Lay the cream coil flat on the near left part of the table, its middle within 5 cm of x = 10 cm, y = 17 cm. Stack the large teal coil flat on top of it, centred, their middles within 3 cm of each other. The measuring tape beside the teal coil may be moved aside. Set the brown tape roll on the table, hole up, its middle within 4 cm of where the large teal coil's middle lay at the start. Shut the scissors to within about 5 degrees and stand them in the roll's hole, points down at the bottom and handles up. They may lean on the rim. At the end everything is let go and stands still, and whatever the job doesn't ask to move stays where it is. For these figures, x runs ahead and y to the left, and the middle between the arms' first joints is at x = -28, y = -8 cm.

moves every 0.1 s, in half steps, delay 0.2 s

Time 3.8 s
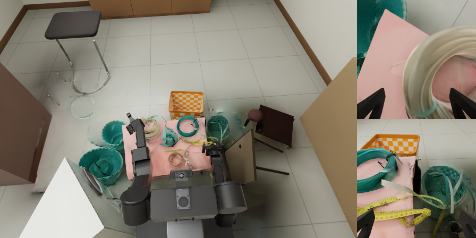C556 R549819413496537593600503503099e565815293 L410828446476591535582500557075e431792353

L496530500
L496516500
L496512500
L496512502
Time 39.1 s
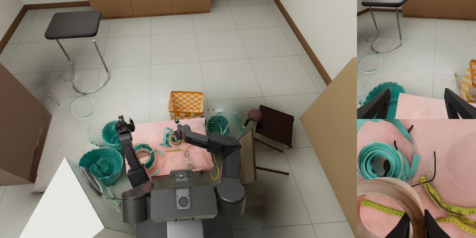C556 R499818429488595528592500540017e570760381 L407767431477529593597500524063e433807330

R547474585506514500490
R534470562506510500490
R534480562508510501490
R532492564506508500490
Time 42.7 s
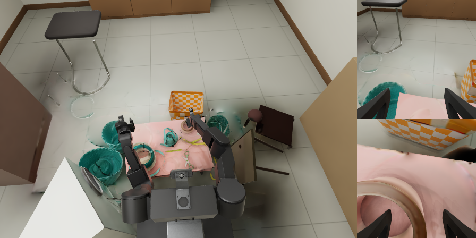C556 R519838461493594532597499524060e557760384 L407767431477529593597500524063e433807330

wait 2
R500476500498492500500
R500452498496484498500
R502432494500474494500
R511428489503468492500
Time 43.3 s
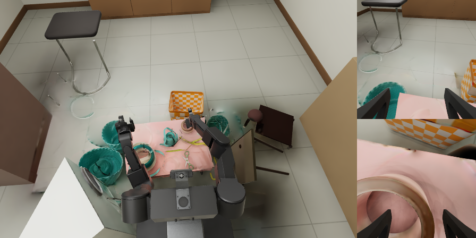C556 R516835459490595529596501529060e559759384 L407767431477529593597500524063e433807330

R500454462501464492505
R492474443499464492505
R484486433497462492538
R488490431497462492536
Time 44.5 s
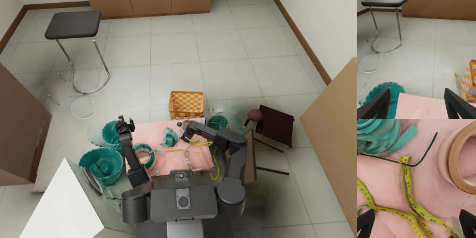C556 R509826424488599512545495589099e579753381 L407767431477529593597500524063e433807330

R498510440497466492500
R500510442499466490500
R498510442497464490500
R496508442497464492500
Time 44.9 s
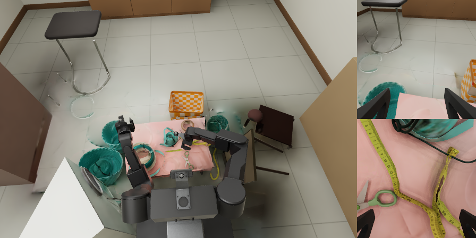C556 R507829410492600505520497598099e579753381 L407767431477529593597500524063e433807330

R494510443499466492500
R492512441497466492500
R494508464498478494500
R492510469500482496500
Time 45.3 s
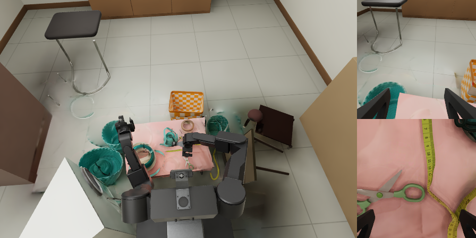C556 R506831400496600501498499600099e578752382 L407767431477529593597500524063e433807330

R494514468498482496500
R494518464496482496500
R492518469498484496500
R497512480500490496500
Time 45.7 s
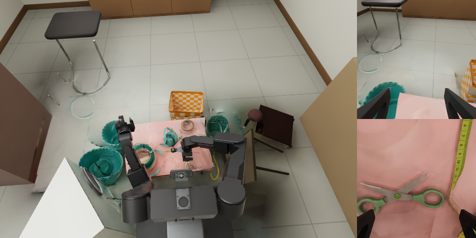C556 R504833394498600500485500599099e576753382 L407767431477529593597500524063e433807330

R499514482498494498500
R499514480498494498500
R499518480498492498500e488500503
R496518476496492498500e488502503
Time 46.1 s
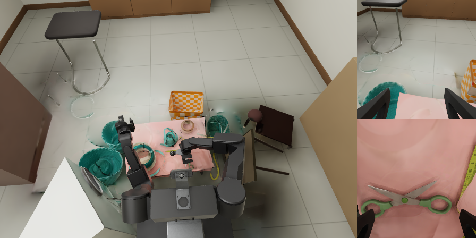C556 R504834392500600500481499598099e574753383 L407767431477529593597500524063e433807330

R499512482498492496500
R497510484498494498500
R501508488
R501508490
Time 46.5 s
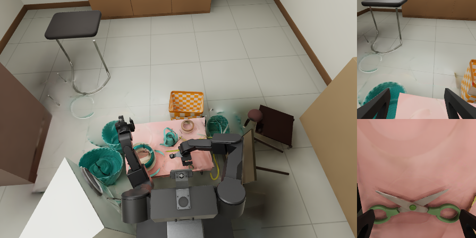C556 R503836388500600499477501597099e573754383 L407767431477529593597500524063e433807330

R502506494
R502508494
R502508494
R502506494
R500504496
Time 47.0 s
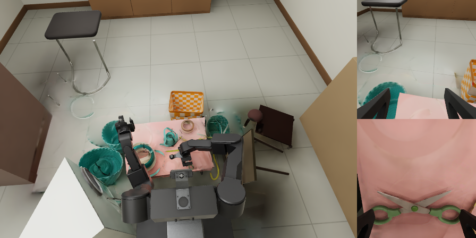C556 R503837388501600499476501597099e572754383 L407767431477529593597500524063e433807330

hold
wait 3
R500508500500498500500
R500514498
R500518498
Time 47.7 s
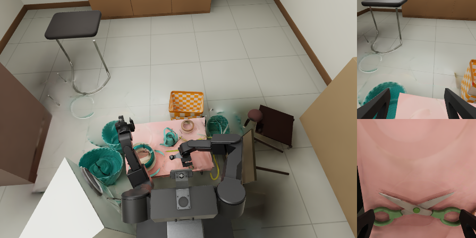C556 R503838387501600499474502597099e572755383 L407767431477529593597500524063e433807330

R502514502
R504514506
R501516508
R504514506
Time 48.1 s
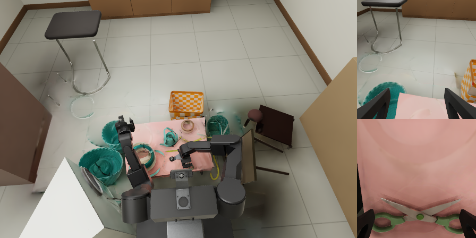C556 R503840386501600498474502596099e571756383 L407767431477529593597500524063e433807330

R504508506
R503502508
R503502508
R501502508
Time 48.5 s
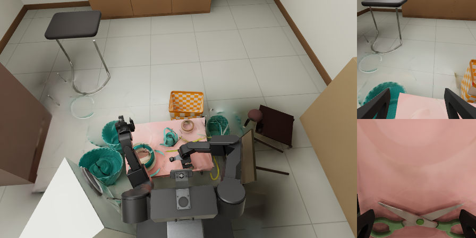C556 R503842386501600498474502596099e571756382 L407767431477529593597500524063e433807330

R503502508
R502500504
hold
hold
R500502502
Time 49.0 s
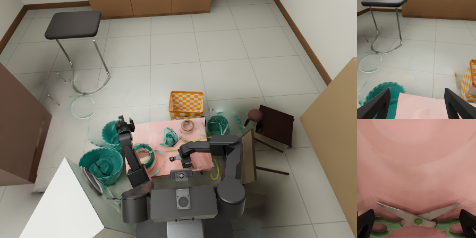C556 R503842387501600498475502597099e571757382 L407767431477529593597500524063e433807330

R500506504
R500508502
R502510500
R500508496
R502504498
R502502498500498500489
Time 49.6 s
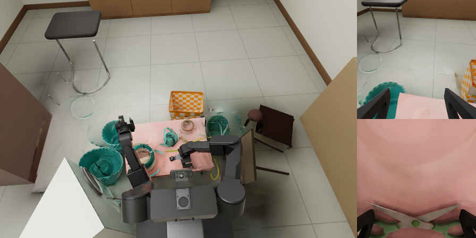C556 R503843388501600499475502597099e570757382 L407767431477529593597500524063e433807330

R502502498500498500489
R504502500500500500478
R506502500500500500484
R508502501500500500477
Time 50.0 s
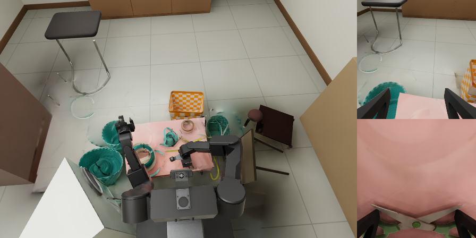C556 R503843387501600499474501596075e570757382 L407767431477529593597500524063e433807330

R510502501500502498485
R510500501500502498479
R508500501500500500487
R510500501498500500482
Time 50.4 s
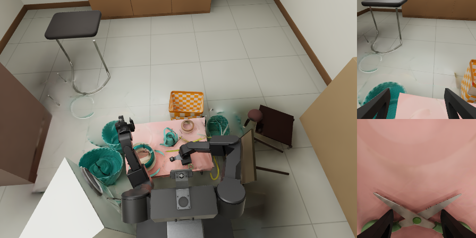C556 R503843387501600499473501596049e570757382 L407767431477529593597500524063e433807330

R514500501500500500489
R514500505500502500485
R516500503500502498490
R514500503500502498488
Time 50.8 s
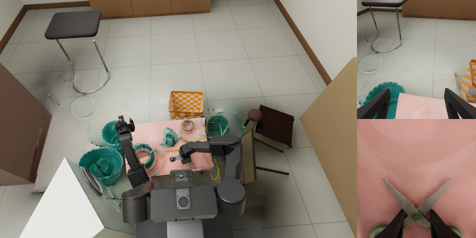C556 R504843387500600499473501596023e571757382 L407767431477529593597500524063e433807330

R514500503500502500494
R512498503
R512498503
R512498503
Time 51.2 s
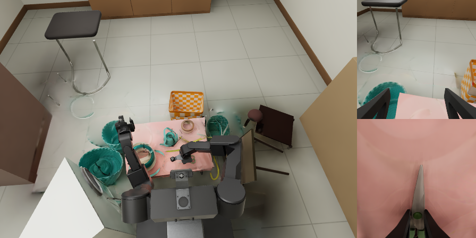C556 R504843387500600498473502596016e571757382 L407767431477529593597500524063e433807330

R512498503
R512498503
R510500503
R504498500
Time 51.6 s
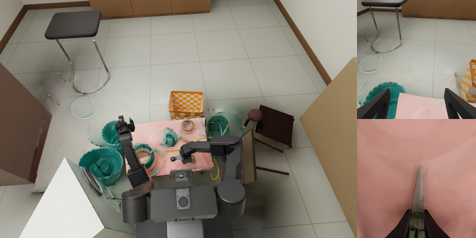C556 R505844388500600498474502597016e572757382 L407767431477529593597500524063e433807330

hold
hold
hold
hold
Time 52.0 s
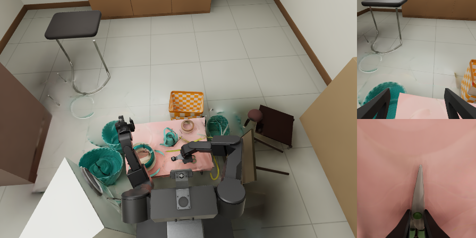C556 R505844388500600498474502597016e572757382 L407767431477529593597500524063e433807330

hold
R498492498500500500509
R498484500500500500509
R502482500495500516536
R506480506494502534532
R529482518496506536540
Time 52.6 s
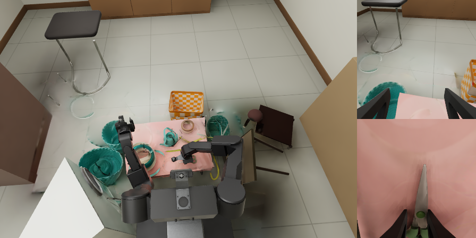C556 R506843386494600495473503596044e578756380 L407767431477529593597500524063e433807330

R535484518494506536540
R533488512492504536532
R533494510494504532514
R529502510495506520500
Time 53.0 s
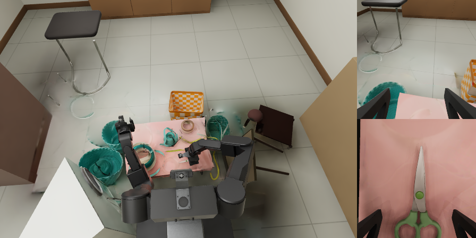C556 R511839388470595491474501597092e588754377 L407767431477529593597500524063e433807330

R525504512495506520500
R515502513494506526500
R521506513495508520500
R519514513495508522500
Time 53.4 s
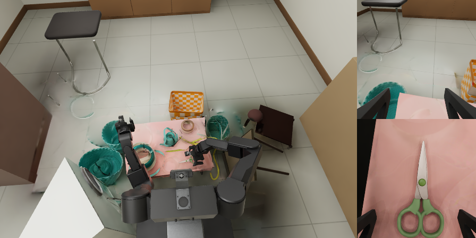C556 R515838388452587487475501597095e596754372 L407767431477529593597500524063e433807330

R507512510492506532500
R509520511495506518500
R513526513498506502500
R503520510
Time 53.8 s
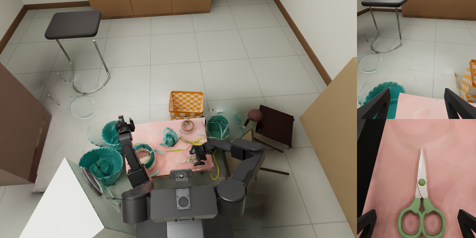C556 R517840389438577484477501597095e599756369 L407767431477529593597500524063e433807330

R499514508
R498510504
R494504502
R494504502
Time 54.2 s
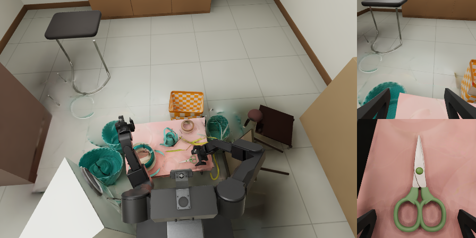C556 R518842390438577485478501598095e599757369 L407767431477529593597500524063e433807330

R494504502
R494504504
R496502502
hold
hold
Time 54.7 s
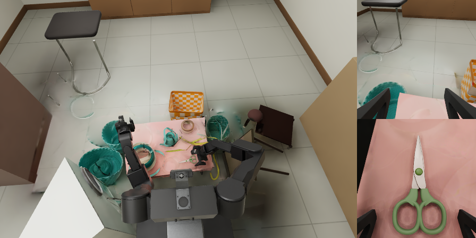C556 R518842390438577485478501598095e599757369 L407767431477529593597500524063e433807330

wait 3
R500500500500500500460
R500500500500500500460
R500500500500500500460
R500500500500500500460
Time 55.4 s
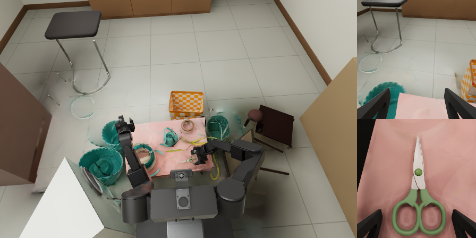C556 R518842390438577485478501598061e599757369 L407767431477529593597500524063e433807330

R500500500500500500460
R500500500500500500460
hold
hold
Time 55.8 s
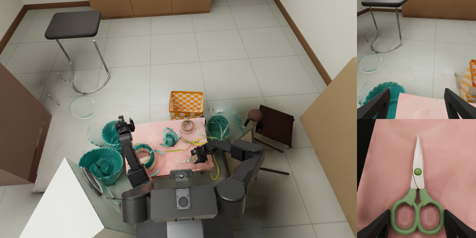C556 R518842390438577485478501598061e599757369 L407767431477529593597500524063e433807330

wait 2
R501476508500508494490
R501452514499514488490
R502430528497516484490
R505414552499522482490
R503414574503522482490
R505424571501522482490
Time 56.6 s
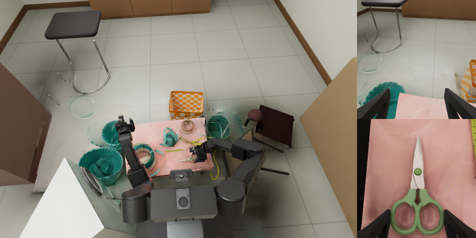C556 R518834394448585489493508599061e600753370 L407767431477529593597500524063e433807330

R507438575499524480490
R505444576499524480490
R503452580501524480490
R507456577499524478490
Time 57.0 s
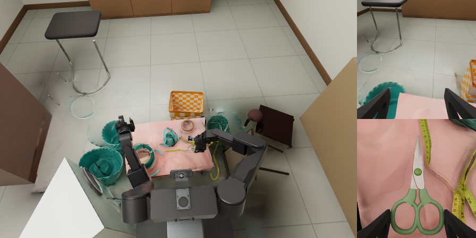C556 R521822409462593496515510598061e598744374 L407767431477529593597500524063e433807330

R505468552501516486490
R502466556501516488490
R508466563497522482490
R502468556503516488490
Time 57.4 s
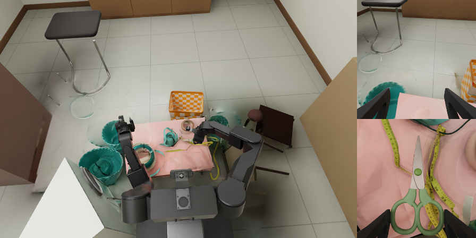C556 R522818418472596497528511596061e593741378 L407767431477529593597500524063e433807330

R500462558503514488490
R512468559497520482490
R504468558501516486490
R501472550503514490490
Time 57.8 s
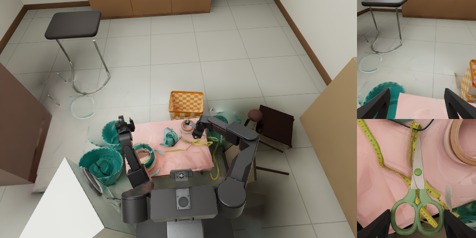C556 R524813429484599499542507590061e586738382 L407767431477529593597500524063e433807330

R509484545499516488490
R509486545499514488490
R503480542501512490490
R504482530502508494490
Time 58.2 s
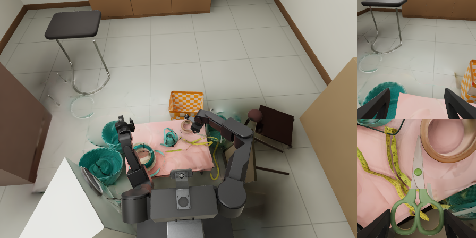C556 R524812436491600498550506587061e581736384 L407767431477529593597500524063e433807330

R506486526502506496490
R506486524500506494490e477474511
R504486524500508494490e471470512
R502482526505504492490
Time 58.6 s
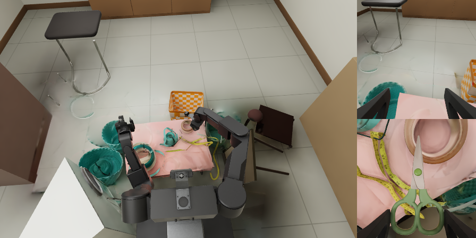C556 R525812439494600497555506584061e576735386 L407767431477529593597500524063e433807330

R504484524502506494490
R506488524500506494490
R503486518
R501486512
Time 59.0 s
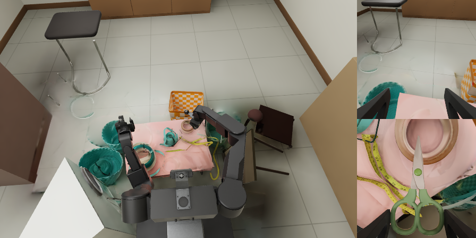C556 R526811443499600498558503582061e572733387 L407767431477529593597500524063e433807330

R501486508
R501486508
R501486508
R501486508
R500488506
